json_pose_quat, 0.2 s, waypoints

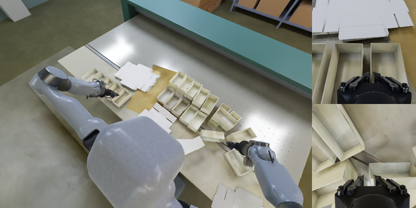R 550 -271 110, 33 29 -90, -57 82 5, 24. L 339 622 41, 57 0 -82, 4 -100 3, 11. Camera 14 -103 1092, 39 34 -86, 67 -75 0
{"right": {"position": [0.550, -0.271, 0.110], "rotation": [0.206, -0.289, 0.931, 0.090], "gripper": 0.024}, "left": {"position": [0.339, 0.622, 0.041], "rotation": [0.007, 0.953, 0.026, 0.301], "gripper": 0.011}}

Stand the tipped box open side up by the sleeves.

{"right": {"position": [0.554, -0.268, 0.100], "rotation": [0.203, -0.290, 0.931, 0.089], "gripper": 0.025}, "left": {"position": [0.332, 0.623, 0.051], "rotation": [0.008, 0.954, 0.021, 0.300], "gripper": 0.013}}
